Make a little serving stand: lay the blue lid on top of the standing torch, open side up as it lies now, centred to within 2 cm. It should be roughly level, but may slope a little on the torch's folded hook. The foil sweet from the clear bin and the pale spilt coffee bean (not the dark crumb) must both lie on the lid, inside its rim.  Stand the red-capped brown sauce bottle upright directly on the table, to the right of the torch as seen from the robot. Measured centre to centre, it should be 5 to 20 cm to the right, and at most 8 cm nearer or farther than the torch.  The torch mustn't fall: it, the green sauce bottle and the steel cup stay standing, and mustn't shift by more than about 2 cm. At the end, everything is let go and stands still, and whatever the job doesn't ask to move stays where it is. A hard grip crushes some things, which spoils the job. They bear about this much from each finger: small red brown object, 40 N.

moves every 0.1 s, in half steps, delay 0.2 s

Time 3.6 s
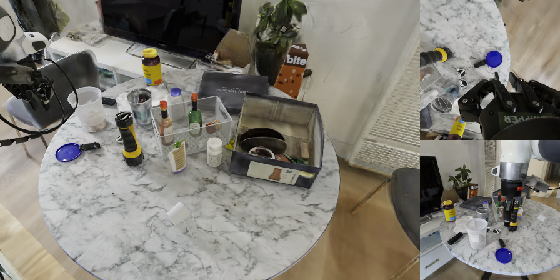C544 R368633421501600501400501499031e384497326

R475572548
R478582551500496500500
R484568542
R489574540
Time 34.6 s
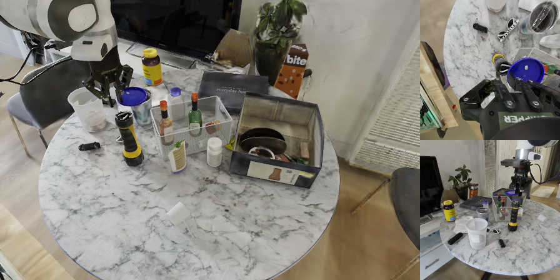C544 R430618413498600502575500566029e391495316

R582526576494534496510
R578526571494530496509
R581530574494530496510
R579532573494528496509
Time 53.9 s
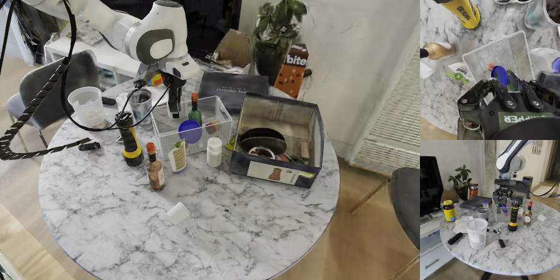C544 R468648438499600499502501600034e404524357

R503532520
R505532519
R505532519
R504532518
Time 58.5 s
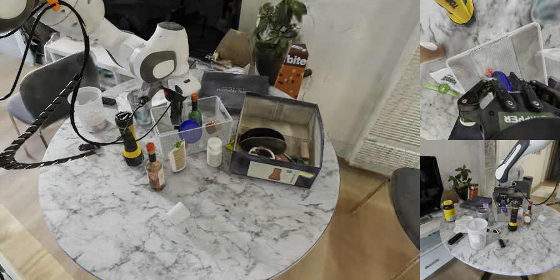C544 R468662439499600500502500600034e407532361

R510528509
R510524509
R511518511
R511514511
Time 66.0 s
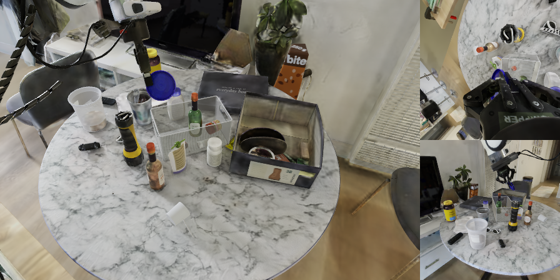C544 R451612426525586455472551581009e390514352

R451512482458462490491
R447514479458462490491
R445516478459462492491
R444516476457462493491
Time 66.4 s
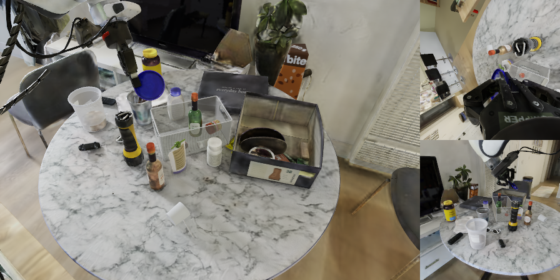C544 R443611421539572443464569563009e384516354

R443514474457464493491
R443514472457464493491
R441516473457464493491
R440516471455462493491
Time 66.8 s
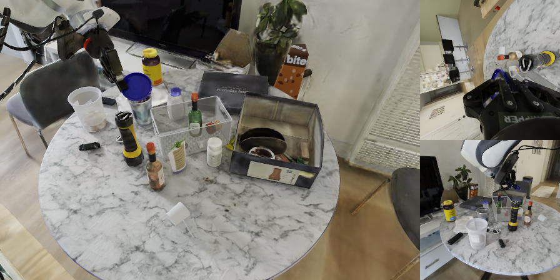C544 R435610416554556437461583540009e377518355

R443526472455462493491
R445534472455464493491
R461534482467474497491
R478544491474480499491
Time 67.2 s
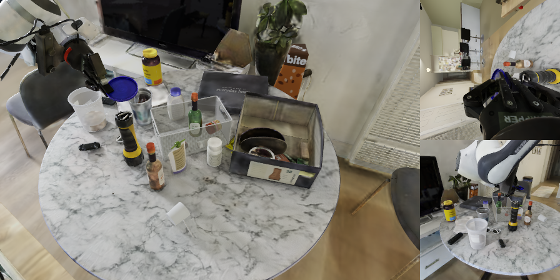C544 R427610411568538437463592515009e371519355

R489550498479484501491
R494552500480486503491
R493548503484488504491
R491546505487490505491
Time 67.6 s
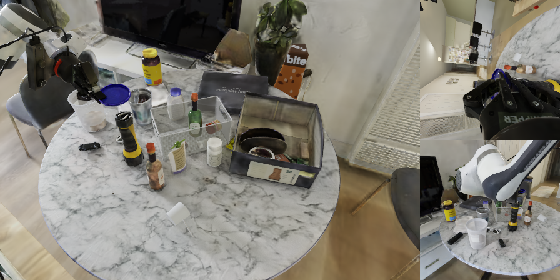C544 R423614408575527440466594500009e366522357

R492544507489492506491
R493544509489492506491
R493544511492492507491
R493544511492492507491
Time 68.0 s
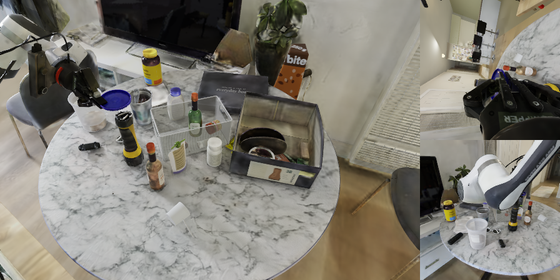C544 R423617408577523440468595494009e365524358

R492546514492492507491
R492542514492492507491
R493538515495492508491
R493534515496494508491
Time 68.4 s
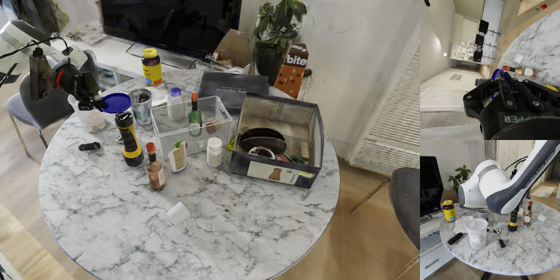C544 R423620407578520441469595491009e365526359

R493532515497494510491
R493530515497494510491
R493530515497494510491
R494526513498496507491
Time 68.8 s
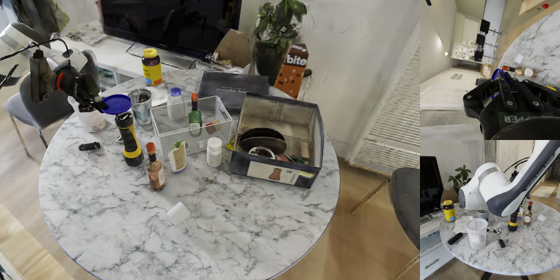C544 R423621407579520441469595490009e364527360

R497520510
R498512507
R500506506
hold
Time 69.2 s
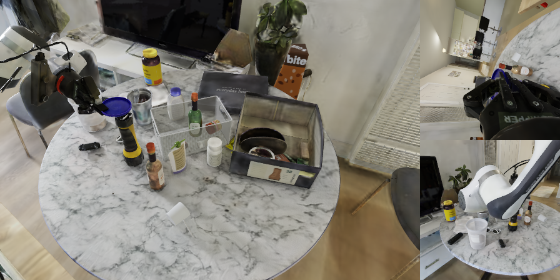C544 R422624408580521443467594488009e364528360

hold
hold
hold
R499500496
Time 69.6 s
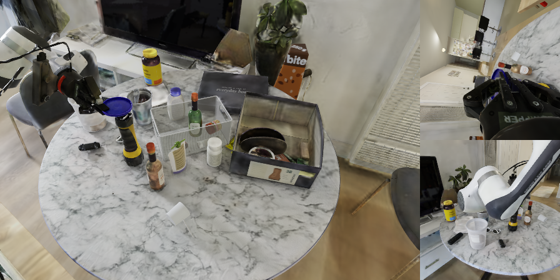C544 R422624409579522443466593488009e364528361

R499500496
R499500496
R499500496
R499500496
R499500496
R499500496
R499500496
R499500496
R499500496
R499500496
R499500496
R500502496497500503491
R503504497493500505491
R507506497488500509491
R511510496485498512491
R512514498487498511491
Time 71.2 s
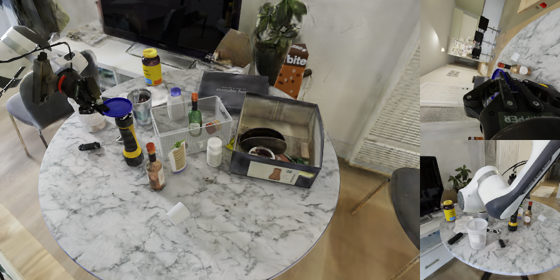C544 R422625409579522443465593487009e364528361

R511516500488498509491
R508516504494498507491
R505518507
R504520509
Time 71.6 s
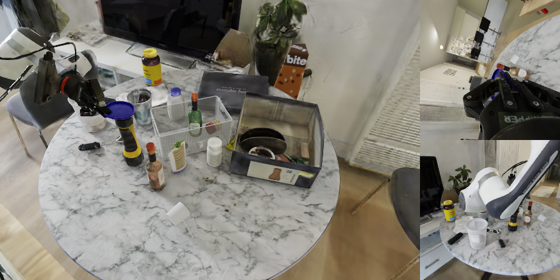C544 R424626408578522441461590481009e366529362

R502520510
R502516510
R502512510
R502510512
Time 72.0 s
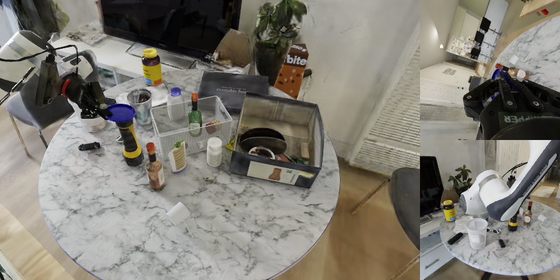C544 R424628408578521441460590480009e366530362

R502508512
R502506510
R501504508
R500502504
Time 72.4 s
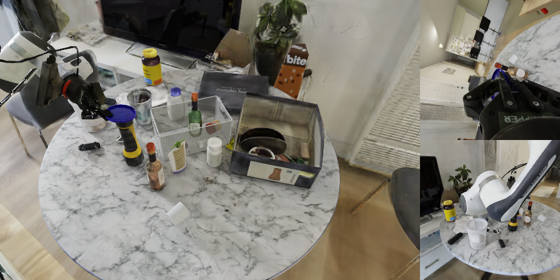C544 R424629408578522442460589480009e366530363

hold
hold
hold
hold
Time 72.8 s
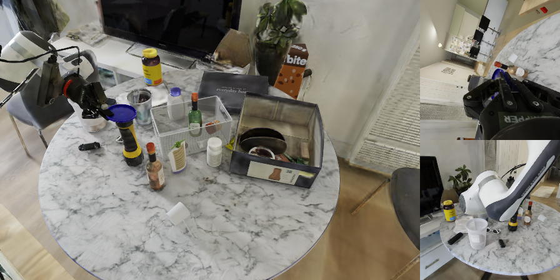C544 R424629409578523442459589480009e366531363

hold
R500500500499500498536
R500500500499500498536
R500500500499500498535
R500500500500500500526
R500498500500502500517
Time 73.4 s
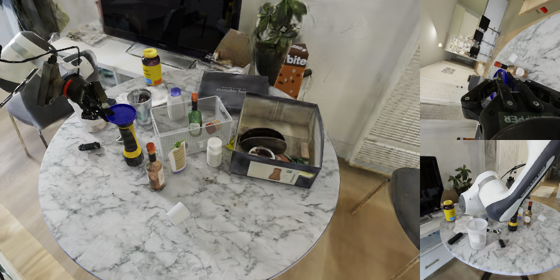C544 R424629409578523442460589480023e366531363

R500496500500502500508
hold
hold
R501498497
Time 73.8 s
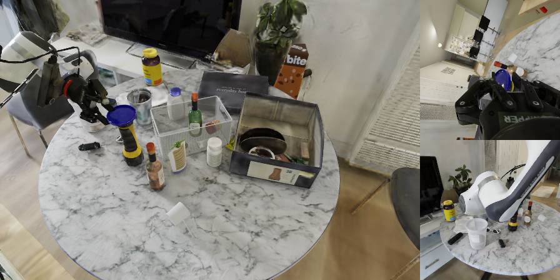C544 R424629409578523442459589480045e366531363

R500498496
R501498497
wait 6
R486500492
R475500486
R456498474
R442498466
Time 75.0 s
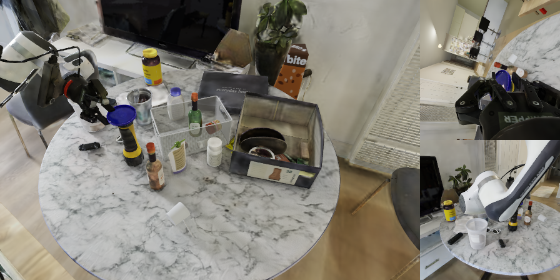C544 R424629409577523441459589480044e366531363

R438474461507504495500
R442452458516512492500
R461420463526522490500
R479396472534530489500
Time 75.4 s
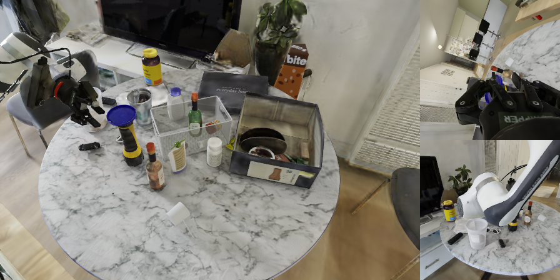C544 R416629406576522439459589480044e364530362

R497396482538536488500
R511408489540540487500
R521432499540540487500
R526454505539542485500
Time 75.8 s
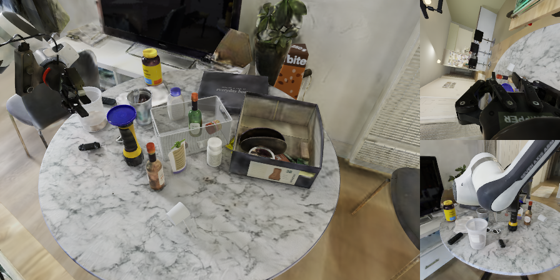C544 R412616403569526432463593498044e365525359

R529472510539542483500
R531480514539542483500
R534486517539542483500
R536490521538542482500
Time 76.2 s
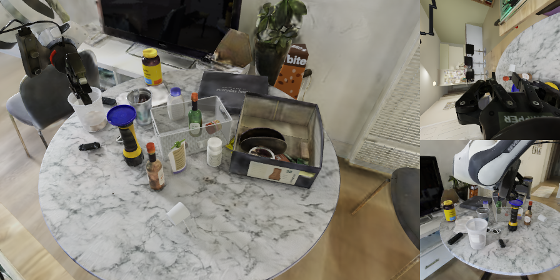C544 R416609404555536425471593523044e370521357

R537494525538542482500
R536498527538542482500
R536502529538542482500
R540506532538542482500
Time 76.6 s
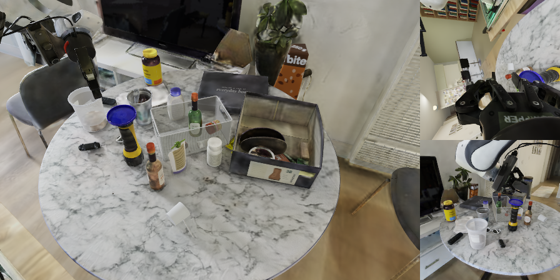C544 R422607407541546422484588544044e374521358

R542508533538540482500
R545510534538540482500
R547512536538542482500
R549512535538542482500
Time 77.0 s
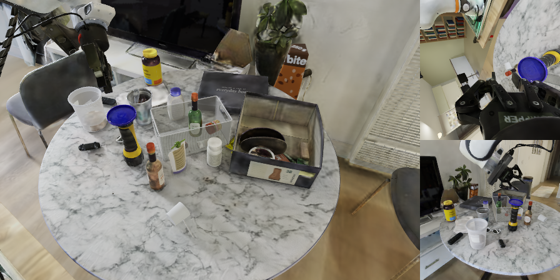C544 R427606410528557423501580560044e379521358

R554512535540542481500
R556512535540542481500
R558514534538542482500
R559512531538542482500
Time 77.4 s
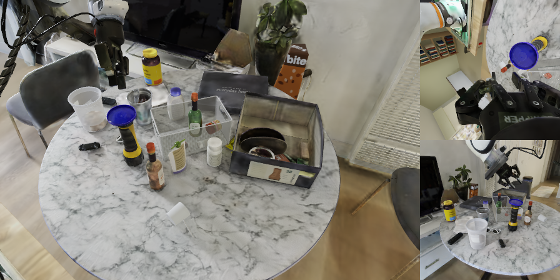C544 R434607415518569429520568571044e384521358

R562514530538544482500
R564514529539544483500
R568516528539544483500
R572516527539544483500
